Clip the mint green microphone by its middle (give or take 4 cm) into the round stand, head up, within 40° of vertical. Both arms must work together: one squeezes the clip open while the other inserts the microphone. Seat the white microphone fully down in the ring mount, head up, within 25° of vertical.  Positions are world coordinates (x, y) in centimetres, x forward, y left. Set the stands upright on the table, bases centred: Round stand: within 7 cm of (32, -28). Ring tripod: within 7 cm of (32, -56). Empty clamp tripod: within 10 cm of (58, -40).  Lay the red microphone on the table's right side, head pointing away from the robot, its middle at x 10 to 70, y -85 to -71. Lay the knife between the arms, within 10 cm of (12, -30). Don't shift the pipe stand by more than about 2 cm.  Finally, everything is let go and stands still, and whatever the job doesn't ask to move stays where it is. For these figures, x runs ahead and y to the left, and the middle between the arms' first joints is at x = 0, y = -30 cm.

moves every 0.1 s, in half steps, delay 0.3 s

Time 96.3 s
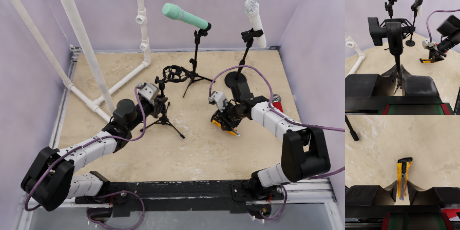C561 R555728364464590525560502580031 L495691376566507575575497434009

R501470502
R501470506506502501490
R498472508508502502490
R498478508506500501490
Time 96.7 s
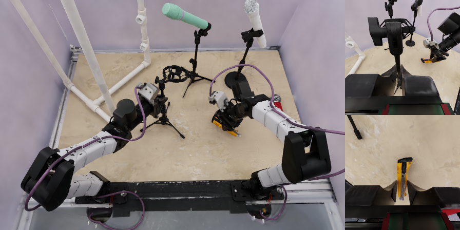C561 R556728362464591522560504580031 L495691376566507575575497434009

R499488504
hold
hold
R500504500
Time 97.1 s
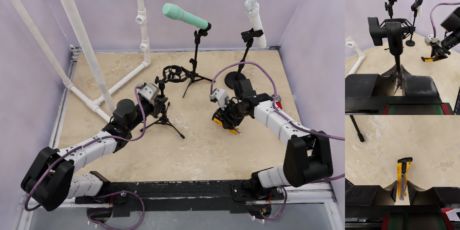C561 R556724363464590525560502580031 L495691376566507575575497434009

R500504500
R500504500
hold
R500504500
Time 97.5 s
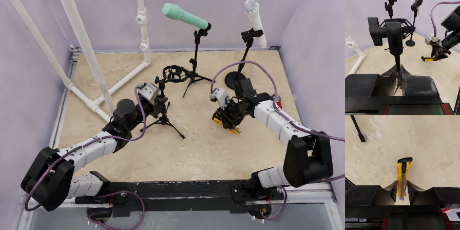C561 R556724363464590525560502580031 L495691376566507575575497434009

R500504500
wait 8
R482502488
R465500473
R436500450500502500490
R419498432502508500490
R410494419501512502490
R407490423503518503490
R408492427503522503490
